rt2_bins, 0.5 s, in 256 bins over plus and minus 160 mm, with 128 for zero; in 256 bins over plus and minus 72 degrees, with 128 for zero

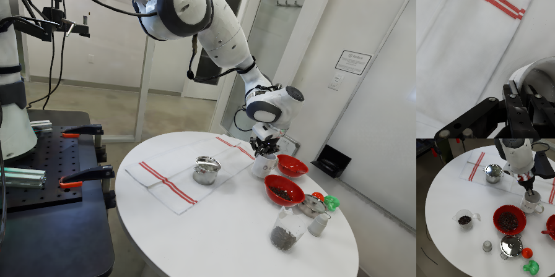R 818 2 98, 27 32 -91, 77 -64 0, 8. Camera 132 -523 490, 55 72 -42, 84 -48 26

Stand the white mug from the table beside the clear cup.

0 128 128 129 128 128 128 255
